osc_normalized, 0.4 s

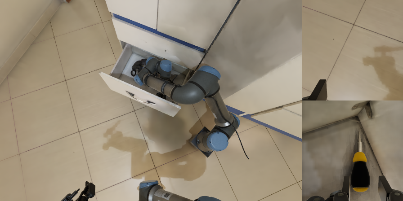R 453 -311 109, -35 37 -86, 7 93 37, 35. L 374 357 502, 51 2 -86, -1 -100 -3, 88. Camera 293 -14 1269, 18 -19 -97, -71 -70 0

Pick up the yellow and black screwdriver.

[-0.013, 0.003, -0.052, 0.000, 0.000, 0.000, 0.22, 0.000, 0.000, 0.000, 0.000, 0.000, 0.000, -1.00]
